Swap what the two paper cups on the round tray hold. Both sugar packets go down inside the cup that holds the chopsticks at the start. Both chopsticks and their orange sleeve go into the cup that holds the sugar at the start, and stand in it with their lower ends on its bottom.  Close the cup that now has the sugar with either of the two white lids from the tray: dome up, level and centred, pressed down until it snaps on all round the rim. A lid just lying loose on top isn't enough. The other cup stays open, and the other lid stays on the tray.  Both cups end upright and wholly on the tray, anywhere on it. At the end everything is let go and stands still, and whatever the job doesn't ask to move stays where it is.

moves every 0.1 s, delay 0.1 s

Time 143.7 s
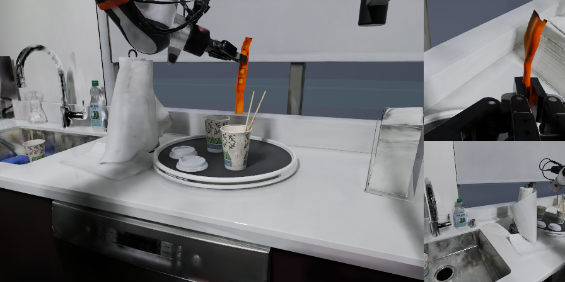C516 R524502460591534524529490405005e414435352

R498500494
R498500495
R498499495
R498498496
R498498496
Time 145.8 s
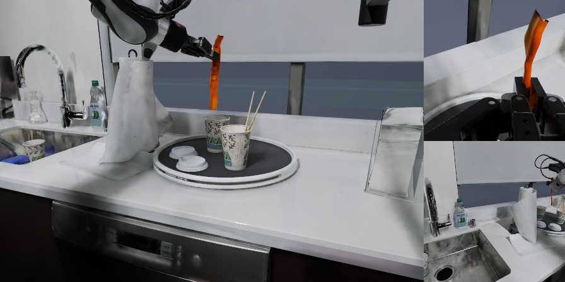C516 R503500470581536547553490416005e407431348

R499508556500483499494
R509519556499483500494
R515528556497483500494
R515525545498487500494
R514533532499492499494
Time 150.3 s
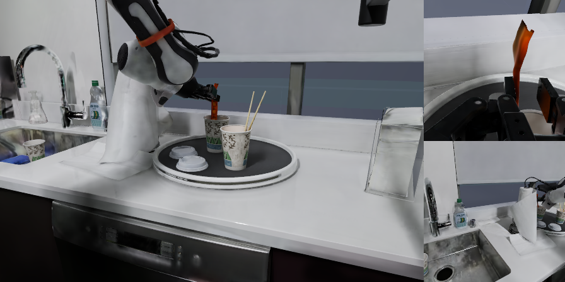C516 R504533488567538564573486433026e426446362

R481488480
R481478467499503503540
R482468454498506506540
R495466445497510509540
R507470439496511509533
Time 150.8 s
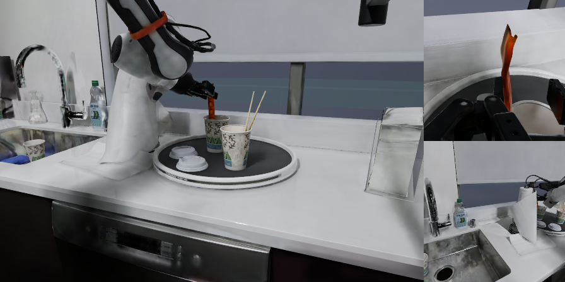C516 R500530483566542562572489431044e423443359

R515477438495512509525
R518488439495512510517
R518495440495511510509
R517500442495511510500
R518503443495511510500
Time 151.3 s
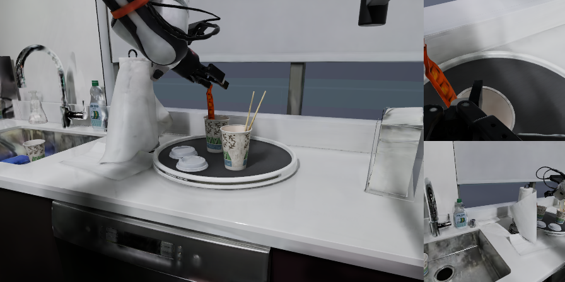C516 R508522466567553552563495423073e417436351

R517505445495510509500
R515506450495509509500
R510506456496508507500
R507506463496507507500
R505507468496506506500
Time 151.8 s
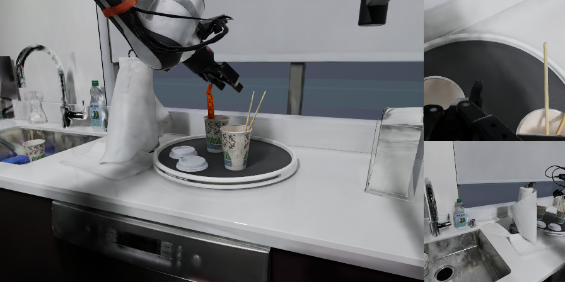C516 R516523452566562543555499416073e417434347

R503507472496505506500
R502507474496505505500
R500507476496504504500
R499506478497504504500
R498506478497504504500
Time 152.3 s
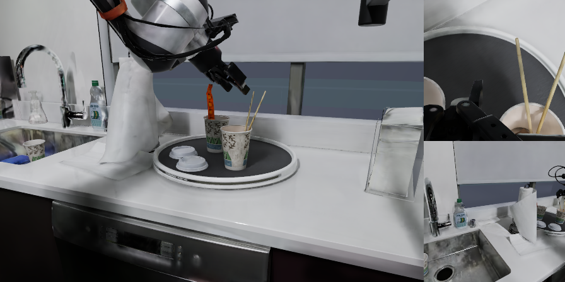C516 R521524446564566538550501414073e417434345

R498506478496504504500
R497506479496504503500
R495506482496503502500
R493506484496503502500
R492506485496502502500
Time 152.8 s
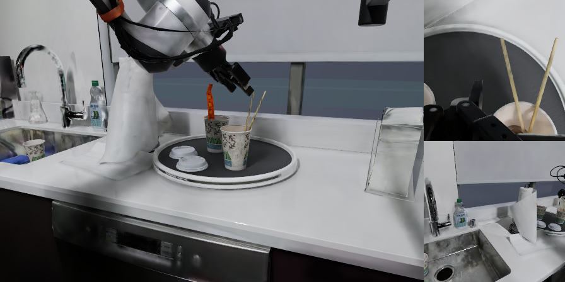C516 R522524444563568537548502413073e417434345

R492506486496502502500
R492506485496502501500
R493505485497503501500
R494504486497503501500
R495502490498502500500
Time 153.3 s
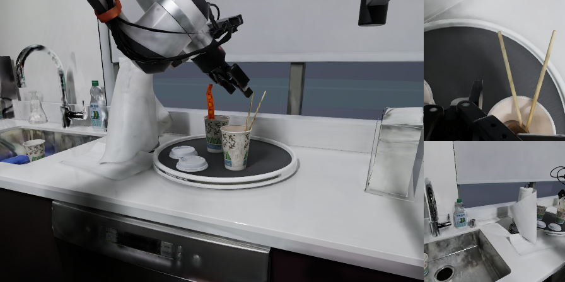C516 R521525442563569535548501412073e417433344

R497500494
R499499498
hold
R502500502
R502501502
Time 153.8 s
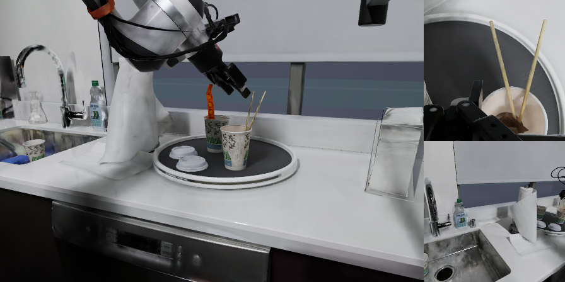C516 R520525440563570533546500411073e415432343

R502501502
R502501502
R502501502
R502501502
R502501502
R502501502
R502501502
R502501502
R502501502
R502501502
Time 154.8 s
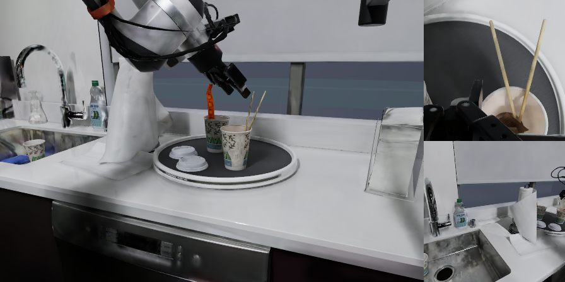C516 R520525440563570533546500411073e415432343

R502500502
R502500502
R501500502
hold
hold
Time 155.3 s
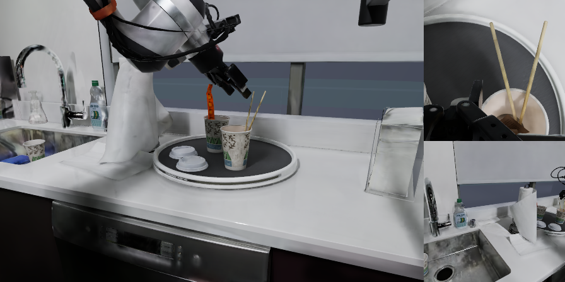C516 R521526440563570533546500411073e416433344

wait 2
R506507504
R513515507500501500500
R520523510
R525528512
R525528514
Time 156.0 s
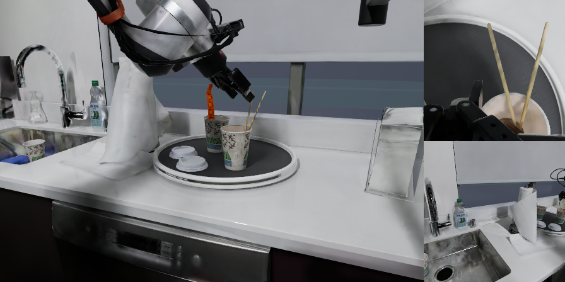C516 R524529441564570533546500411073e419435345

R524526516
R521521516
R518516515
R512509511
R507504508
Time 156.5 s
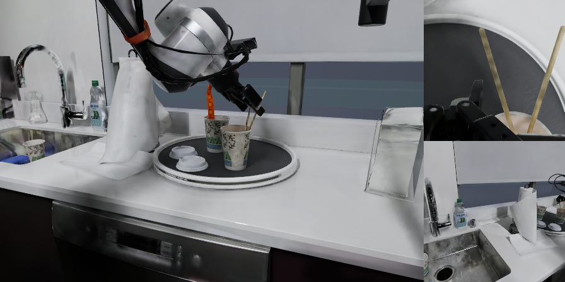C516 R531538444563570533546500411073e428441349

R503500505500501499491
R501498504500501499491
R500497503500501499480
R500497502500501499487
R500498501500501499476
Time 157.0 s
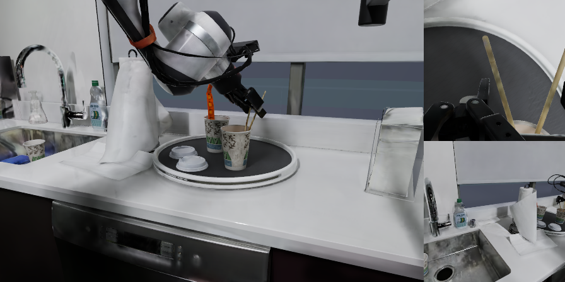C516 R532539446563570533546501411058e429442350

R500498500499501499485
R500499499499501500474
R500498499499501500481
R500498498500500500477
R499498498500500500485
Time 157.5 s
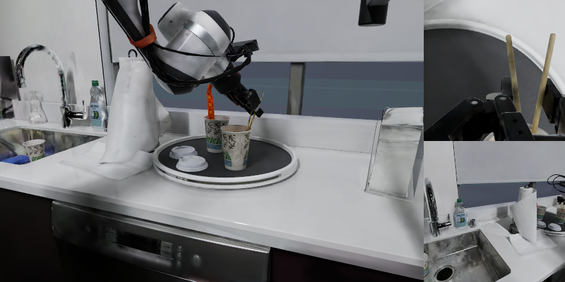C516 R533538446564569532545500411026e429442351

R499498499500500500474
R499498499500500500482
R499498499500500500490
R498499499500500500491
R503485501501500499491
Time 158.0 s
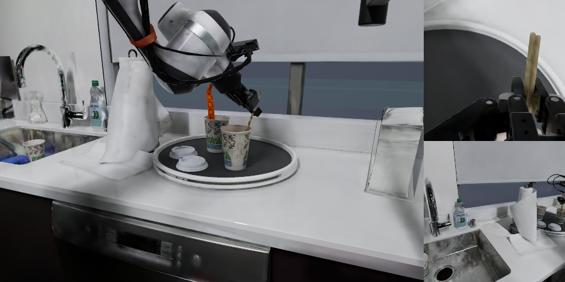C516 R533538446565569532545500411009e429442351

R508472504502500497491
R512456506503500495491
R514446507503499494491
R513437506503499492491
R511431504504499491491
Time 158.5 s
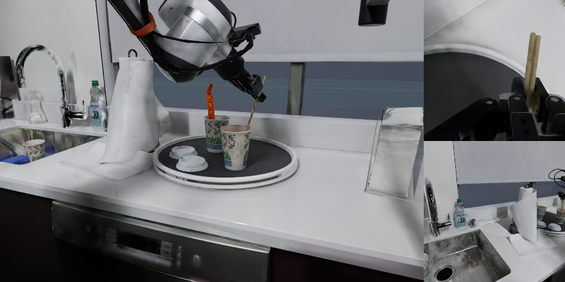C516 R537524449569564535545501411008e426440349

R509431502504500491491
R508433501504500491491
R505455500502500494491
R503477499500500497491
R502495498
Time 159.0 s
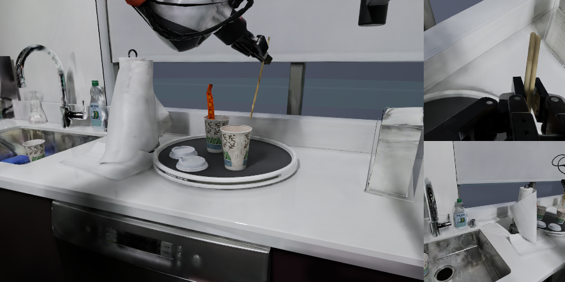C516 R539502450575554538545501411008e421436347

R502503499
R502505499
R502504499
R501505499
R501505500
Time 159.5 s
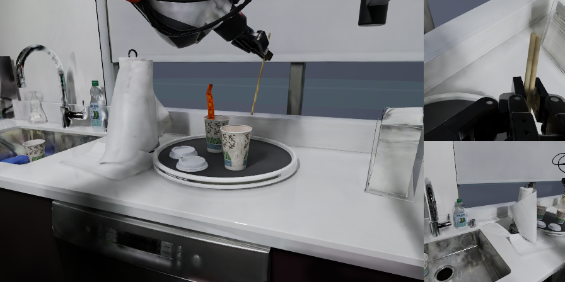C516 R539500450575554537545500410008e420435346

R500504500
R500503501
hold
hold
hold
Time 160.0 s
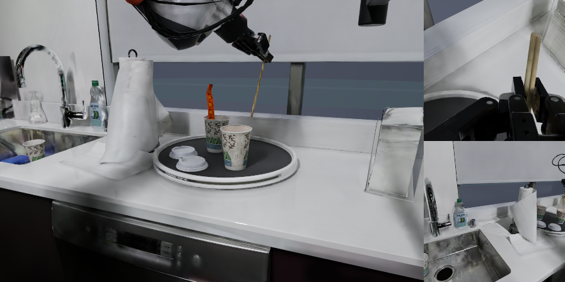C516 R540502450575555537545500411008e421436346

hold
R493497513500497500491
R485495526499495500491
R486496526499495500491
R483496532499495500491
R484497536499495500491
R482497542498495500491
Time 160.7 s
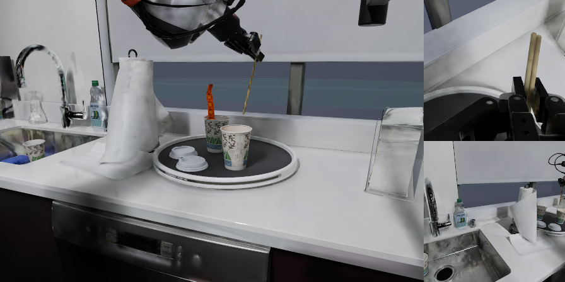C516 R534501457572556541550499413008e421436347

R486498536499496499491
R485499538499496499491
R485501539500496500491
R483501543500495500491
R487501536500496500491
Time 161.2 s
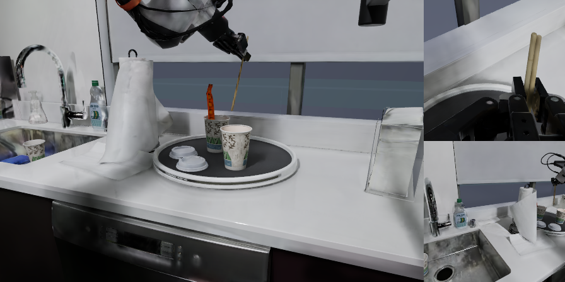C516 R526501469569557544555499416008e421437351

R487506537500496500491
R486510538501496500491
R485513538501496500491
R489525529
R494534517
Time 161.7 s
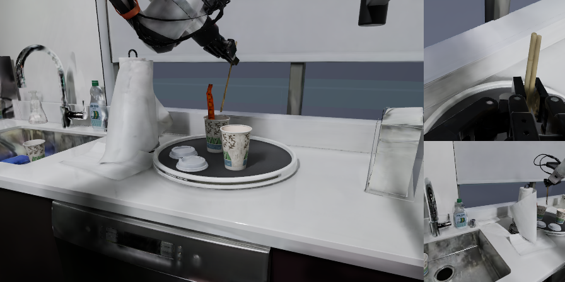C516 R519505481565559548560500420008e423441355

R500536508
R502540503
R501539503e503512518
R499535504503499499491e501511518
R497525505503499499491
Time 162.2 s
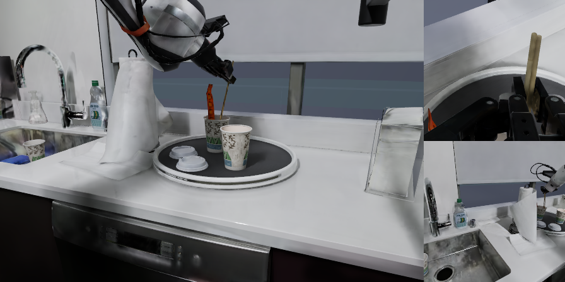C516 R517520482566559547559498419008e426444359

R497519506503499499491
R497515506503499498491
R498513505503498499491
R499513505503498499491
R499511505503498499491
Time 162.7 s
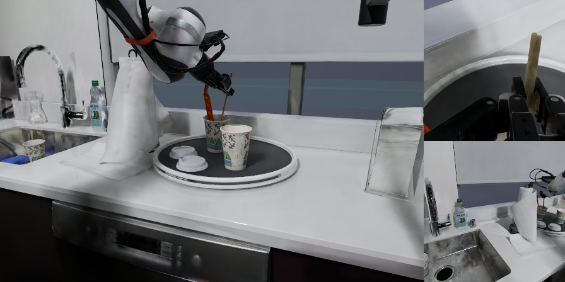C516 R516528482566559547558498419008e426446362

R499510505502498499491
R499509506502498499491
R499508506502498499491
R499508506503498499491
R500506506503498499491
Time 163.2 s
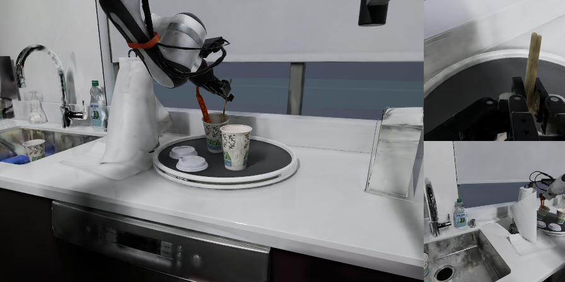C516 R516533481566559547558498419008e427448363

R500503506502498499491
R500501507
R500499507502498500491
R500499507502498500491
R500499506
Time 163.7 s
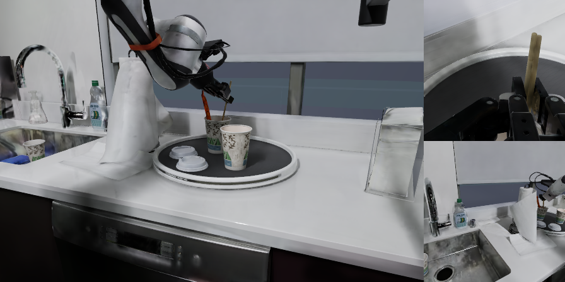C516 R516534481566558547559499419008e427448364

R500500506
R500500504
R500500503
hold
hold
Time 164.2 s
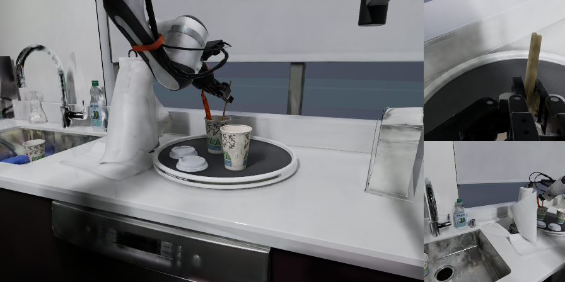C516 R516534483566558549560500420008e427449365

hold
hold
hold
R499500499500500500519
R499500499500500500519
R499499499500500500518
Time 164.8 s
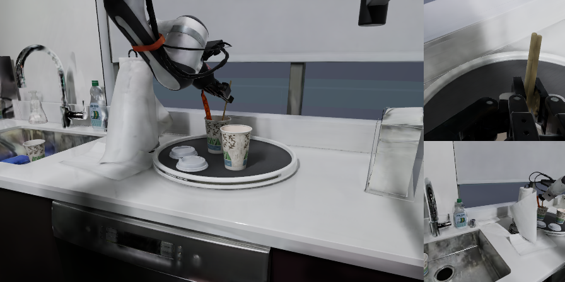C516 R516534483566557549560500420012e427449365

R500499499500500500510
R490491491
R480483484
R475478472500504502540
R472476460499509504540
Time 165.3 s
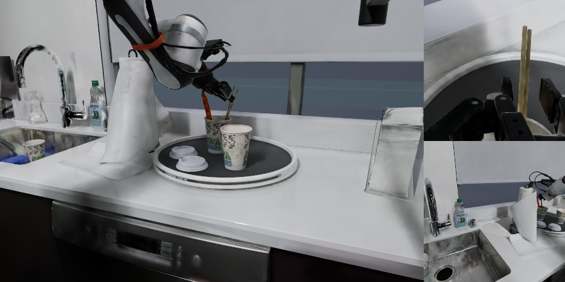C516 R515532483565557550560501420028e426448364

R475482450498515508540
R479490442497520512540
R481498439495523514538
R481504438495523515530
R479509440495523516522
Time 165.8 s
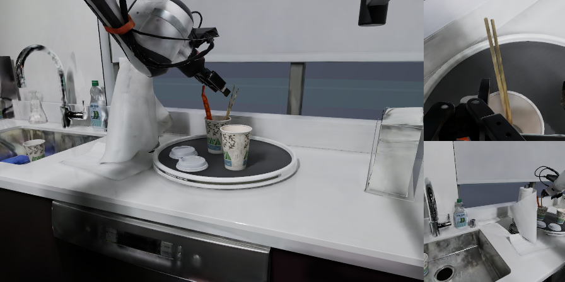C516 R509527470566565538541511410070e418438357

R479511442495522516514
R478513445495521517505
R477514448495521517500
R475516452496520518500
R474518455496520518500
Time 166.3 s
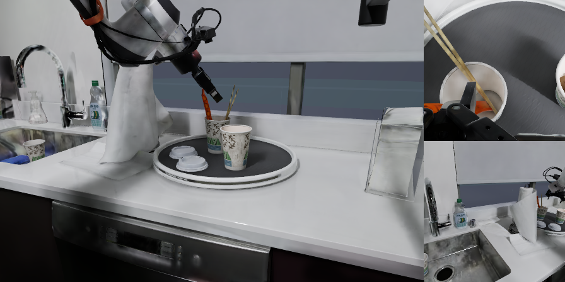C516 R505530457560577522515517403083e413434352

R473521459496520519500
R473522462497519519500
R473524466497519520500
R473525469497518520500
R473527473497518521500
